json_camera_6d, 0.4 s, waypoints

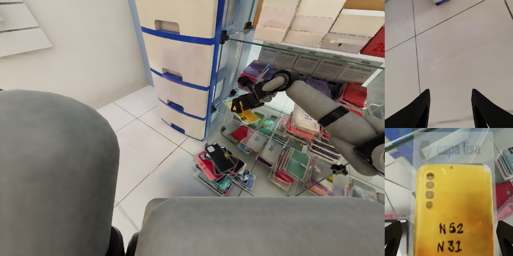R 229 -99 649, -23 21 95, 91 -29 28, 87. L -459 55 495, 31 -7 95, 59 80 -13, 39. Base. Camera 727, 0 -69 -72
{"right": {"position": [0.229, -0.099, 0.649], "rotation": [-0.339, -0.933, 0.122, 0.913, -0.295, 0.283], "gripper": 0.087}, "left": {"position": [-0.459, 0.055, 0.495], "rotation": [0.746, -0.597, -0.293, 0.587, 0.799, -0.132], "gripper": 0.039}, "base": [0.000, 0.000, 0.000]}

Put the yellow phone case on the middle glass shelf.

{"right": {"position": [0.246, -0.110, 0.601], "rotation": [-0.323, -0.944, -0.059, 0.916, -0.328, 0.233], "gripper": 0.088}, "left": {"position": [-0.459, 0.055, 0.495], "rotation": [0.746, -0.598, -0.293, 0.587, 0.798, -0.132], "gripper": 0.040}, "base": [0.000, 0.000, 0.000]}
